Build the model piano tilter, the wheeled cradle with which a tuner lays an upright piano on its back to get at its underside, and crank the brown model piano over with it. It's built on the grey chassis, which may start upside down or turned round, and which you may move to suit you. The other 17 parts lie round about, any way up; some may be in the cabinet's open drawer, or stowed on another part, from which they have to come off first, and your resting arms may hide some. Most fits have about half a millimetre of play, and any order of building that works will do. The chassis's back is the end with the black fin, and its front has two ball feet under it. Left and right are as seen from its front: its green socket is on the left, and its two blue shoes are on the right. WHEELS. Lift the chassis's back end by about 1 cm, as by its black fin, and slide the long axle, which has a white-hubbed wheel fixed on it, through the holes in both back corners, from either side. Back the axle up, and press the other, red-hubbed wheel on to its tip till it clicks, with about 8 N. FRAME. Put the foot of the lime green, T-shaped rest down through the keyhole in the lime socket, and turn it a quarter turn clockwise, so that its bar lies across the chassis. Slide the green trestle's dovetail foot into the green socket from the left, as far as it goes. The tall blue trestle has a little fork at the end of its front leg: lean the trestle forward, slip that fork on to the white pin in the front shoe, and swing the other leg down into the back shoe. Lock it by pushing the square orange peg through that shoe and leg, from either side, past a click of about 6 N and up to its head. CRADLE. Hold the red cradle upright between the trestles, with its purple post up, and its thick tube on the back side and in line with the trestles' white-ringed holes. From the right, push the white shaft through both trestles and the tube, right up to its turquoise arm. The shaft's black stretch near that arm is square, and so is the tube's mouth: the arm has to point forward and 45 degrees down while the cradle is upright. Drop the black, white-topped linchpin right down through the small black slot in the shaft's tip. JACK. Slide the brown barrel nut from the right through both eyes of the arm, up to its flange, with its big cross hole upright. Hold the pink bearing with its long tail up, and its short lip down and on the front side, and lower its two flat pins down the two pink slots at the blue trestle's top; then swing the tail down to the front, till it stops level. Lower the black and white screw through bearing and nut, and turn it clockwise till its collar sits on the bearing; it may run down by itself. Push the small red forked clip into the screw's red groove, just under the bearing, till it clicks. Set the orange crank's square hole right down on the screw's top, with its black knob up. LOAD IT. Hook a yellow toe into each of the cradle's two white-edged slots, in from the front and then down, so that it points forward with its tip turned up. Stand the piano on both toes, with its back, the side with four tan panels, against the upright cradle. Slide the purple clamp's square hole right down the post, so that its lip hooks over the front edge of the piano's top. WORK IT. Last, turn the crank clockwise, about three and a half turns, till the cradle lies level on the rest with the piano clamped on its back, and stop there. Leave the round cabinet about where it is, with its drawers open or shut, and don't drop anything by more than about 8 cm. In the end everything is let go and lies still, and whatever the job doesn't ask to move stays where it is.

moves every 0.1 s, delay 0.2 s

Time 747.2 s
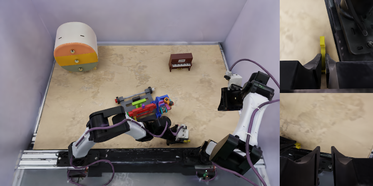C561 R592698341483591538598514511022 L559737312592536483484494402007

hold
hold
hold
hold
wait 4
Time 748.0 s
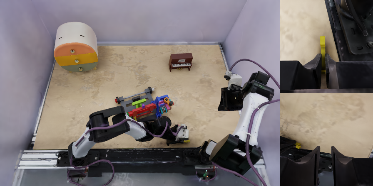C561 R592698341483591538598514511022 L559737312591537483484494402007

L499494500
L498488500
L497476501500499501493
L497465501499498501493
L494455504497493502493
L494447506494488503493
L489443510490479507493
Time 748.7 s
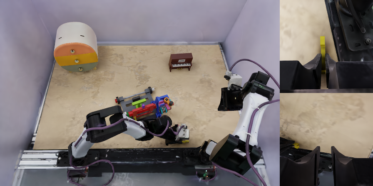C561 R592698341483591538598514511022 L556736312589542483485491402007

L485443512486473511493
L478446513484466515493
L472450515483461517493
L466454516484457518493
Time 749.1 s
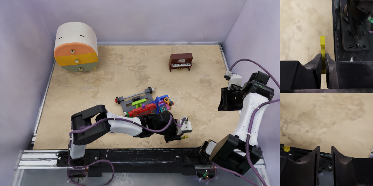C561 R592698341483591538598514511022 L552723314586551494504482402007

L461457517485454519493
L460462518488452518493
L459466518490450518493
L459474519494449517493
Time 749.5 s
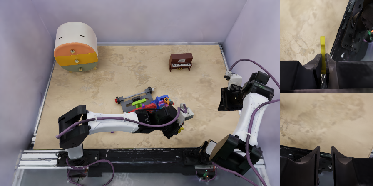C561 R592698341483591538598514511022 L545710319573566516543473414007

L459481520497448516493
L463495521500449515493
L465509521503451516493
L468520521507453515493
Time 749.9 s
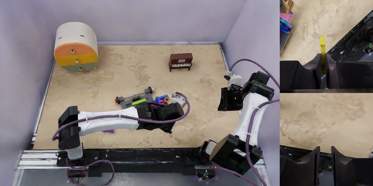C561 R592698341483591538598514511022 L536699323550578538579477444007

L471523521511454513493
L476526522516457509493
L480529523519459507493
L483533525525462505493
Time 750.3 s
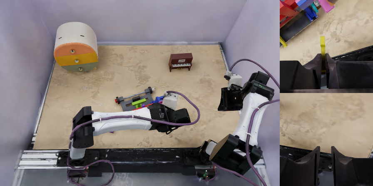C561 R592698341483591538598514511022 L528706328516583554598493482007

L486535526529464504493
L487532525531470502493
L488526524531476500493
L489516526526484498493
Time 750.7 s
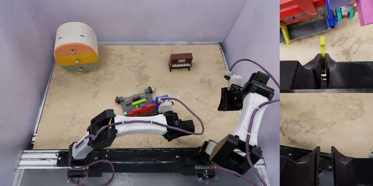C561 R592698341483591538598514511022 L523720333486572568599503517007

L491509528521490497493
L494504527515495497493
L493505524511498500493
L494504520509499500493
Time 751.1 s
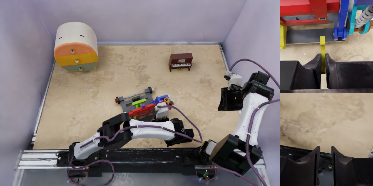C561 R592698341483591538598514511022 L520727337474559577595499533008

L496501517508499500493
L497499513507500501493
L497498511506500501493
L497498511506500501493
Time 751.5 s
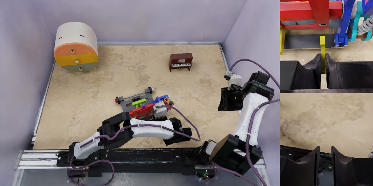C561 R592698341483591538598514511022 L519729340473556578594497534008

L497498511506500501493
L497499510505500501493
L497500507503499501493
L498500504
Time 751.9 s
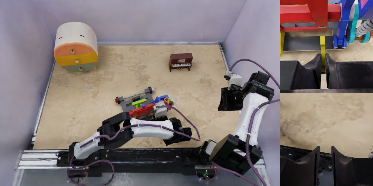C561 R592698341483591538598514511022 L519728341474553580594496533008

hold
hold
hold
hold
